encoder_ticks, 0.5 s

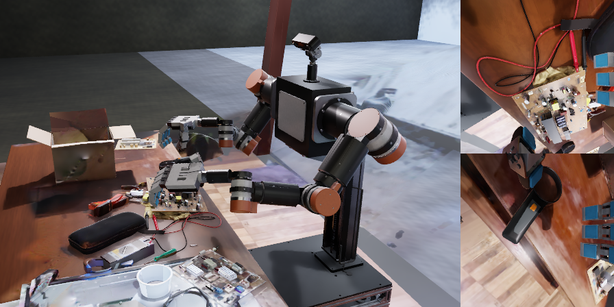R joints 128 -89 35 90 -55 -100 -113, 552 -435 95, 0 0 -100, -31 95 0, 88, tips -100 -49 145, -130 -155 145, -102 -173 142, -73 -186 139. L joints -132 -81 -73 61 -75 -36 -151, 662 141 133, -36 -35 -87, 93 -16 -32, 124, tips -103 41 146, -145 186 137, -116 205 135, -85 217 135. Torso joints 493. Base. Head 0 40. Camera 1077 1641 838, -34 -87 -34, -93 36 0
3502,1040,2448,3071,1424,907,761,88,-100,-49,145,-130,-155,145,-102,-173,142,-73,-186,139,550,1122,1219,2746,1192,1640,332,124,-103,41,146,-145,186,137,-116,205,135,-85,217,135,493,0,0,2048,2049,2502

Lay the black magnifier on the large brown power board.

3502,1040,2448,3070,1425,907,762,89,-101,-49,145,-130,-155,145,-102,-172,142,-73,-186,139,550,1122,1219,2747,1192,1640,332,124,-103,41,146,-145,186,137,-116,205,135,-84,217,135,493,19,0,2048,2048,2503
